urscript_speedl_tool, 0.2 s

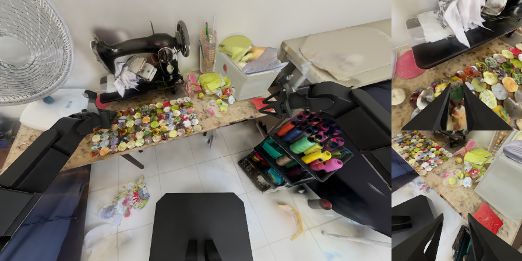R 264 400 339, -64 69 35, 48 0 87, 48. L -362 458 350, 15 61 78, 98 -1 -18, 23. Base. Camera 500, 0 87 50, 100 0 0

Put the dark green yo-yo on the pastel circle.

speedl(in_tool([0.000, 0.000, 0.000, 0.00, 0.00, 0.00]), a=5) # right
rq_move(130) # right
speedl(in_tool([0.042, 0.135, 0.037, -0.12, 0.01, 0.15]), a=5) # left
rq_move(224) # left
set_base([0.000, 0.000, 0.00])
